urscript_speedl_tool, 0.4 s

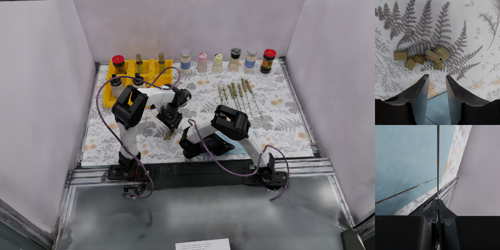R 204 1109 723, 75 43 50, 35 -90 25, 1. L -71 1113 830, -21 97 13, 54 1 84, 24. Camera 1155, 0 79 61, 100 0 0

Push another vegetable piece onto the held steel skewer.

speedl(in_tool([0.000, 0.000, 0.000, 0.00, 0.00, 0.00]), a=5) # right
rq_move(255) # right
speedl(in_tool([0.001, -0.004, 0.000, -0.01, 0.00, 0.06]), a=5) # left
rq_move(186) # left
